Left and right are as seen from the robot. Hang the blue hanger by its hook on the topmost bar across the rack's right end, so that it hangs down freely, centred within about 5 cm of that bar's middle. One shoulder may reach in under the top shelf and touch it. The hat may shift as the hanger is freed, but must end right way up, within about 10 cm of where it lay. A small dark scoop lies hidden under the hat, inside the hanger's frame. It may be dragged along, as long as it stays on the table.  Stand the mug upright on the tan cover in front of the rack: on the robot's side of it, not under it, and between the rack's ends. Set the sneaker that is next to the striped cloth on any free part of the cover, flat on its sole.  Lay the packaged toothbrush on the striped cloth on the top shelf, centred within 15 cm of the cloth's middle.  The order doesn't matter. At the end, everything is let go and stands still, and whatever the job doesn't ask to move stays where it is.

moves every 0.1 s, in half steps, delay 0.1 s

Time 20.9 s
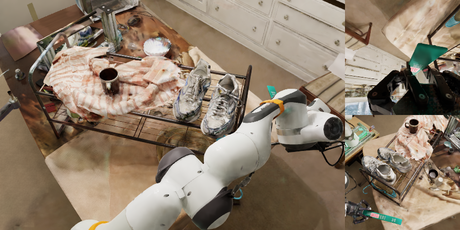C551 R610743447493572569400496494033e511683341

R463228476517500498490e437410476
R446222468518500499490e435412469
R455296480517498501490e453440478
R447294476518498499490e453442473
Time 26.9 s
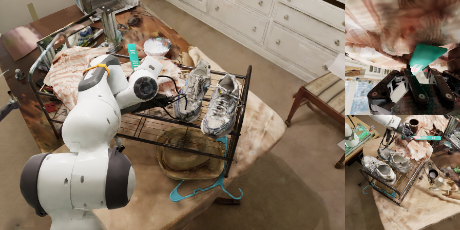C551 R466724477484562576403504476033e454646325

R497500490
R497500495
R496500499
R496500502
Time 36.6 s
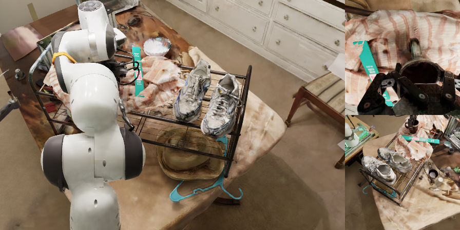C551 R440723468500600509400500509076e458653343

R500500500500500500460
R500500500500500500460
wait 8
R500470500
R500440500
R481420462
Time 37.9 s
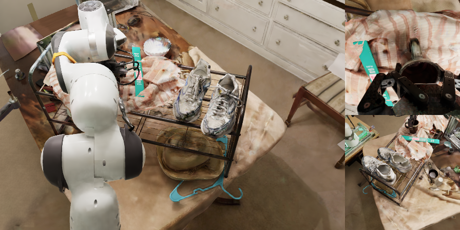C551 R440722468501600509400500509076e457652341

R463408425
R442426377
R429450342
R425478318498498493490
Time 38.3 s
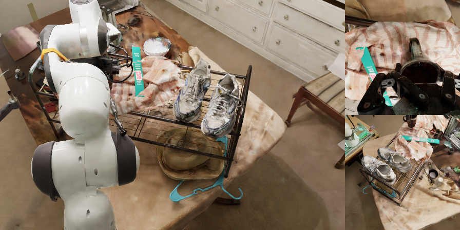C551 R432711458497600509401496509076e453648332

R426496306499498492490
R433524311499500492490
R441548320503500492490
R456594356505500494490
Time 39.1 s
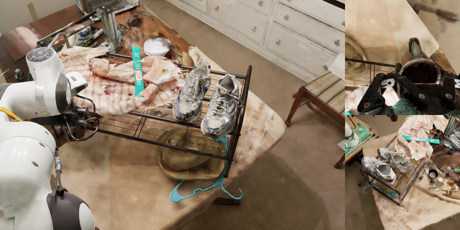C551 R414734417500600508400499509076e439644297

R501684496
R495682503
R491682508
R490680513
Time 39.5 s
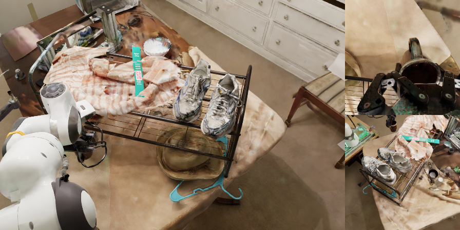C551 R416763414501600509400500509076e441644306

R484678513
R480656515
R472636516
R469600519498500506490
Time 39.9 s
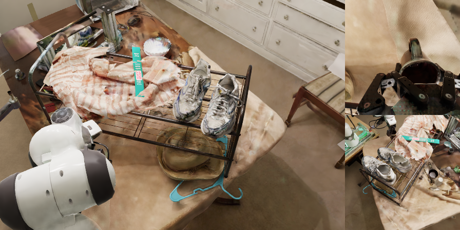C551 R418788413503600509400502509076e447646324

R473574522
R475552526
R472540529
R473522527
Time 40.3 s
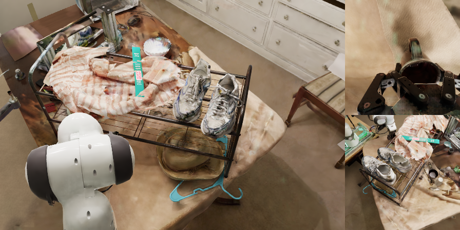C551 R417799413501600507400501510076e453650337

R475508526
R477498525
R500500500500500500490
hold
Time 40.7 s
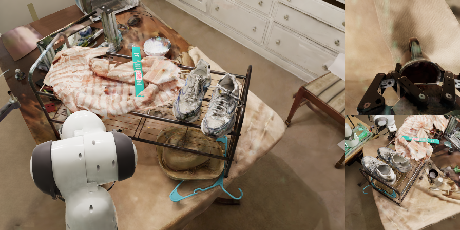C551 R417800413501600507401501510076e454651339

hold
hold
hold
R500500500500500500514
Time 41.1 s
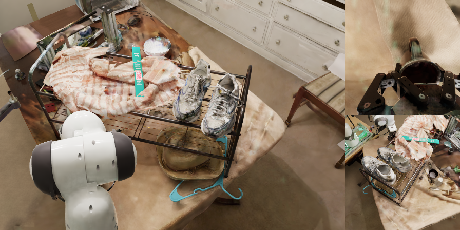C551 R417800413501600507401500511076e454651339

R500500500500500500514
R500500500500500500514
R499500502500500500508
R496498502
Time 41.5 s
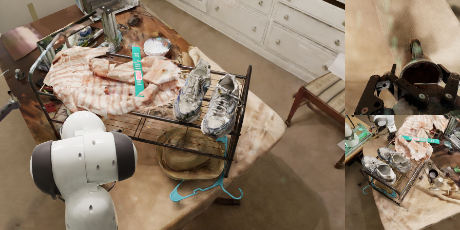C551 R418801413501600507401500511089e454651339

R496498502
R496498502
R496498502
R496498502
R496498502
R496498502
R498464503
R500432503
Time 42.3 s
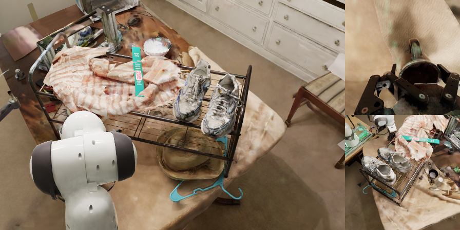C551 R417800413500600507401500511089e453650337

R510384503
R527350498501500493500
R558328498501502486500
R582320496501506480500
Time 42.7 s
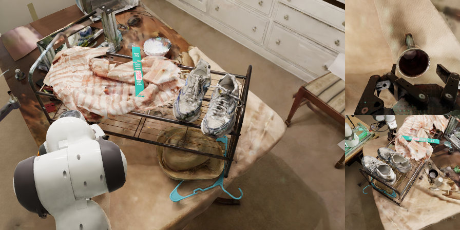C551 R418784415499600506401498512089e447646323

R599320497501508480500
R605324499499510482500
R607328500498510486500
R603332502497512488500
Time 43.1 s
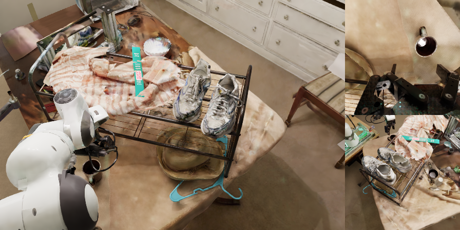C551 R433757415511599507402509518089e438644303

R600334503496512489500
R599334504496512489500
R602336509494510488500
R607338513494510488500
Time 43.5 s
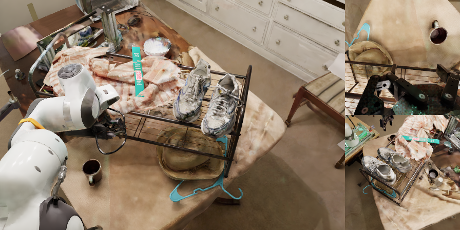C551 R448733416517598507404515525089e434645294

R612344523496510489500
R619350533498510493500
R627366549498510499500
R634378566499510504500
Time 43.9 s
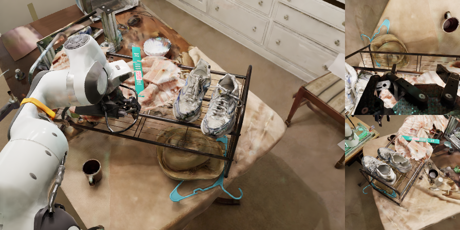C551 R465709419523597507407520531089e435645296

R641404589501508511500
R648424607504508518500
R650454624507506523500
R650474636508504529500
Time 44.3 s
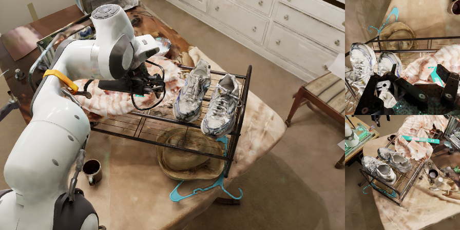C551 R485695431519597512408513536089e444644307

R647492647511502531500
R642502653514502537500
R633508654516500538500
R630508651517500536500
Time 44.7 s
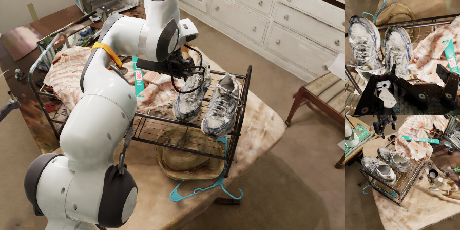C551 R506693449506598519408498539089e461647324

R606506630514500531500
R586506607509500527500
R551506571505498519500
R526504544502498514500
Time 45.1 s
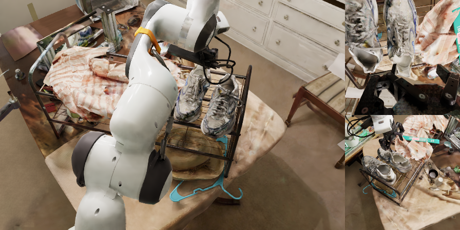C551 R521694465495596526410484540089e475654338

R509502525499496507500
R499502514498496506500
R497504510
R499508507
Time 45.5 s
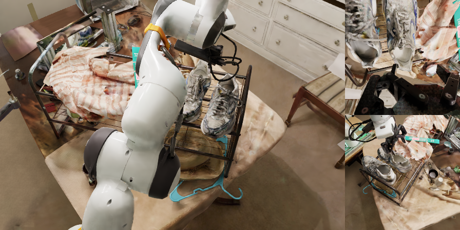C551 R521693467493596527410482539089e478658343

R502512507
R506510505
R506506502
hold
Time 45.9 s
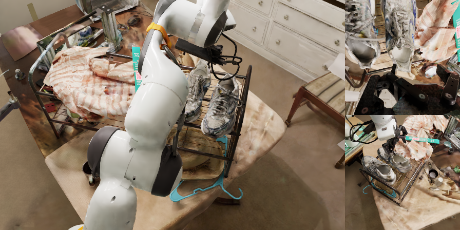C551 R522695468490596526410481538089e479659344

hold
R497496498
R498498496
R498500496
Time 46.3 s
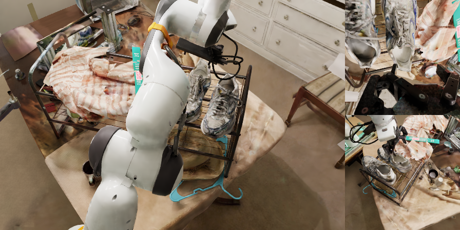C551 R522694468490596526410481538089e480660345

R499500494
R499500494
R499500494
R498500496
R498500496
R498500496500502500460
R498502496500502500460
R498502496500502500460
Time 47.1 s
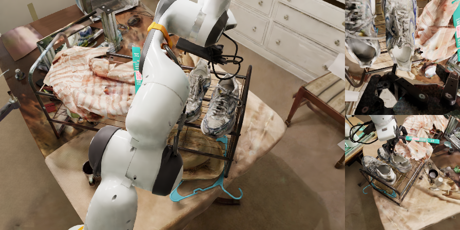C551 R522694468490596526410481538077e480660345

R500504497500500500465
R500504500500500500475
R502502501501500498484
R502502501501500498493
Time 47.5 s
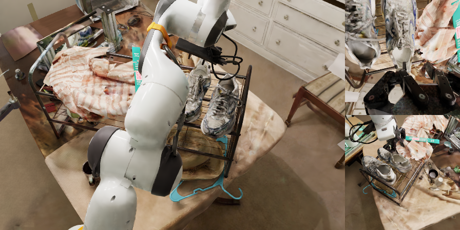C551 R521695467490596526410481538042e479659344

hold
R503498502
R505498504
R503500502
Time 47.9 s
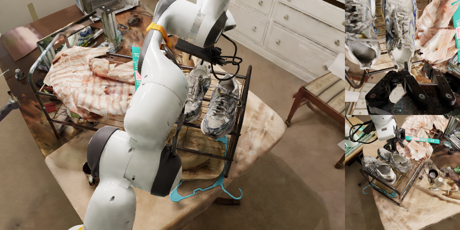C551 R521695467491596526410481538042e479659344

hold
hold
hold
R499524507492498504500
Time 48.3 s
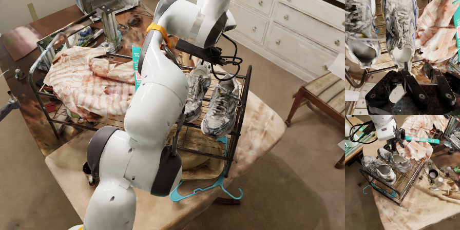C551 R522695468491596526410481538042e480660345

R499548514485496506500
R497570520480496509500
R498582529478494508500
R501580531481496508500
R500572528483498505500
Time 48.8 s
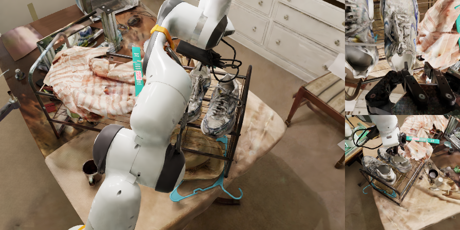C551 R520706469486597517409480537042e482664349

R500560523488500503500
R498552516489500501500
R500530510490500500500
R502514507493502499500
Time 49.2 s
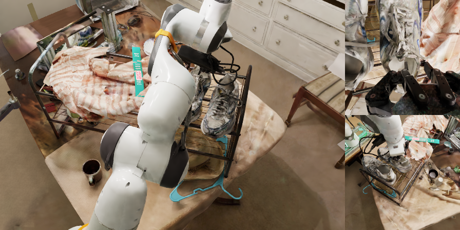C551 R519715471483598513409479537042e484668354

R505504507494502498500
R505500504
R505502504494502498500
R505502504494502498500
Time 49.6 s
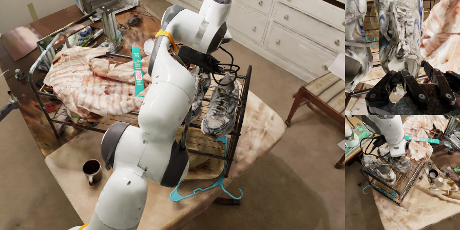C551 R519715471483598511409480537042e484669355

R505500509
R505498509
R505498509
R505496507
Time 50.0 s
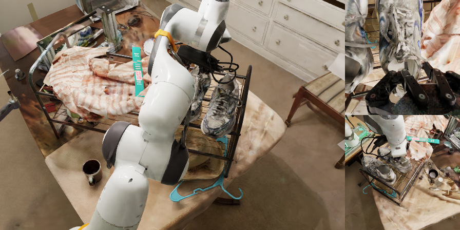C551 R519716471484598509409482538042e484671357

R505496507
R505496504
R503496502
R502496501
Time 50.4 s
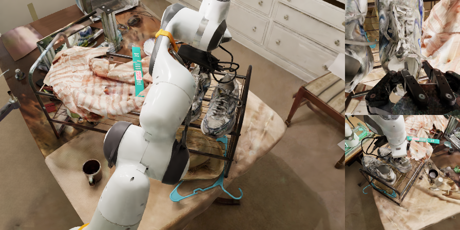C551 R519716472484598509410481538042e484672358

R500496500
R500496500
R500496500
R500496500
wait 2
R500498497
R500498497
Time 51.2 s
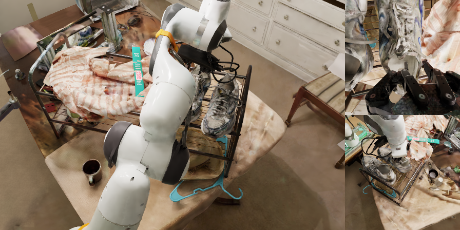C551 R520716472484598510410481538042e484673358

R498498496
R498498496500500500460
R498498496500500500460
R498498496500500500460
R499498494500500500469
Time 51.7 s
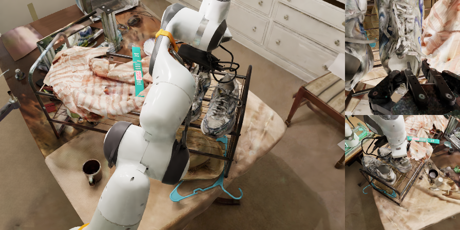C551 R520715472484598511410481538022e484672358

R499500494500500500478
R501502493499500502484
R501502493499500502484
R501502493499500502484
